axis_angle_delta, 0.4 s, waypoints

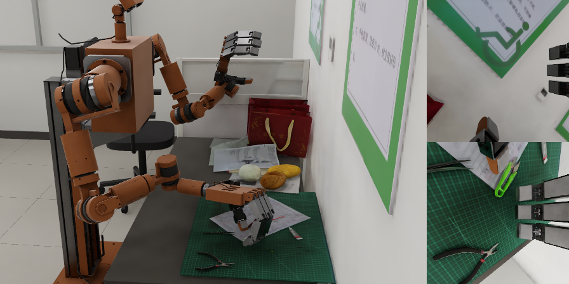R 480 -341 36, -5 -5 -100, -31 95 -3, 48, tips -134 -51 133, -147 -106 131, -125 -135 129, -102 -160 116. L 460 401 409, 93 2 -38, 38 -2 92, 121, tips -131 38 143, -217 178 106, -191 209 105, -162 233 93. Camera 517 -1776 866, -10 93 -34, 99 10 0

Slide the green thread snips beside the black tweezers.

right position: 2.4 0.5 -0.2; rotation: 0.00 0.12 0.99 9.9; gripper: 4.8; thumb: 0.0 0.0 0.0; index: 0.0 0.0 0.0; middle: 0.0 0.0 0.0; ring: 0.0 0.0 0.0
left position: 0.1 0.3 0.1; rotation: 0.93 0.05 0.36 0.2; thumb: 0.0 0.0 0.0; index: 0.1 -0.1 0.1; middle: 0.1 -0.1 0.1; ring: 0.0 0.0 0.0
